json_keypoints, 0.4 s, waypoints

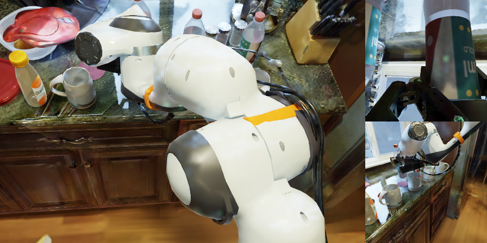R 744 303 384, 82 -21 -53, 20 98 -7, 62. Camera -27 197 1091, 54 -4 -84, 7 -99 9
{"arm": {"points": [645.9, 327.8, 447.9, 736.1, 262.6, 386.9, 752.8, 343.1, 381.3]}}

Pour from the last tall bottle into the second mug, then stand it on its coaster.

{"arm": {"points": [635.2, 329.0, 420.9, 730.3, 287.3, 357.4, 739.1, 328.0, 357.4]}}
